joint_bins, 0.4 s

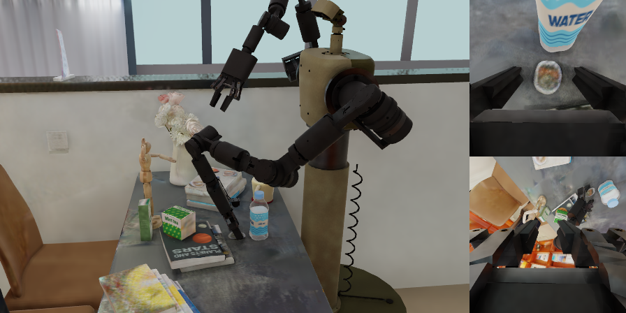R joints 70 96 -26 -103 -51 -40 35, 386 -47 417, 49 30 -82, -78 57 -26, 31. L joints -131 -106 144 -56 -46 108 120, 337 127 18, -43 -1 -90, -4 100 0, 76. Camera 492 1494 791, -10 -93 -34, -99 10 0

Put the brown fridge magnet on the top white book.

128 128 128 128 128 128 128 104 127 130 134 128 123 124 127 252
